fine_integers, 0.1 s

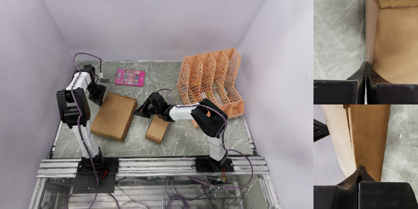R 296 123 62, 41 74 -53, -18 -51 -84, 0. L 353 333 55, 7 -19 -98, -28 -95 16, 0. Camera -183 45 949, 51 -5 -86, -2 -100 4
29633,12331,6207,-21084,4427,-3442,0,35336,33333,5530,29300,-4099,1375,0

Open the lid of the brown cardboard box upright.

29184,11937,5494,-21302,4484,-3370,0,35336,33332,5531,29300,-4099,1375,0
